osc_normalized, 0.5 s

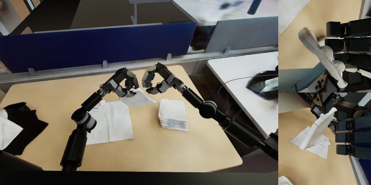R 502 -36 300, -35 66 -66, -94 -24 25, 39, tips -113 -66 130, -107 -110 133, -82 -127 131, -59 -146 124. L 499 18 270, -34 -66 -67, 94 -24 -24, 0, tips -113 76 122, -93 91 110, -55 89 104, -33 107 95. Base. Camera 42 0 796, 66 0 -75, 1 -100 0

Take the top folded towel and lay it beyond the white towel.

[-0.069, -0.578, 0.116, -0.115, -0.056, -0.079, 0.10, 0.000, 0.023, 0.017, -0.056, -0.068, 0.016, -0.054, -0.072, 0.022, -0.055, -0.078, 0.021, 0.005, 0.009, -0.009, 0.003, 0.001, 0.005, 1.00, 0.000, 0.000, 0.000, 0.000, 0.000, 0.000, 0.000, 0.000, 0.000, 0.000, 0.000, 0.000, 0.000, 0.000, 0.005]
